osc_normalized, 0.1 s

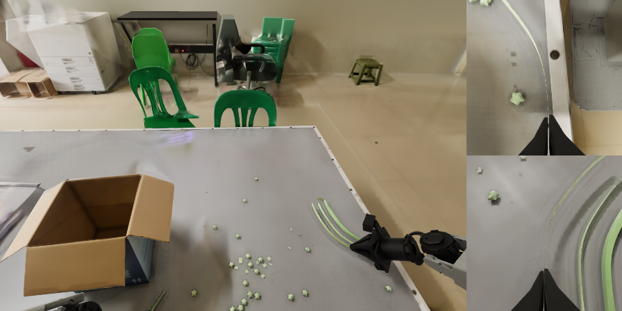R 529 -315 38, 43 56 -71, 79 -61 -1, 1. L 278 211 50, -1 -51 -86, -100 3 -1, 2. Base. Camera 157 57 693, 78 0 -63, 0 -100 1

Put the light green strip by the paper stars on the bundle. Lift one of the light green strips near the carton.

[0.025, -0.041, -0.040, -0.010, -0.009, -0.011, 1.00, 0.000, 0.000, 0.000, 0.000, 0.000, 0.000, 1.00, 0.000, 0.000, 0.000]
